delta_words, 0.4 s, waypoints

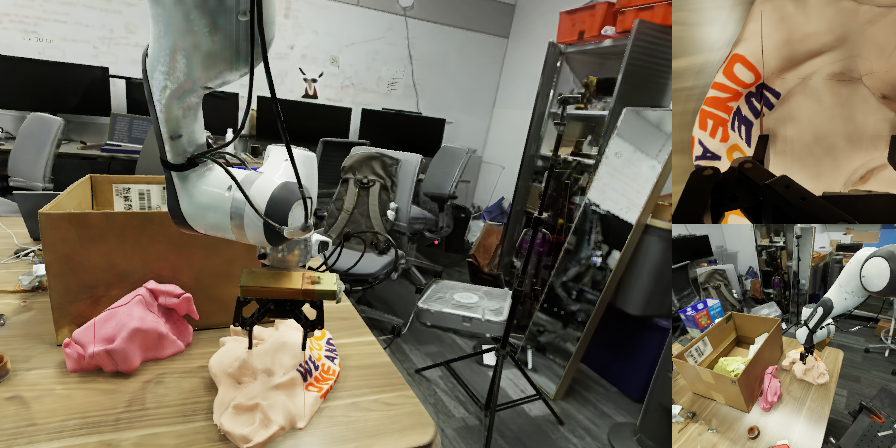R -65 397 571, -1 100 0, -99 -1 -11, 83. Camera 465, 3 28 96, 100 -10 0

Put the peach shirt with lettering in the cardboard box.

R right 5 down 22 away 3 tipright 1 close 40
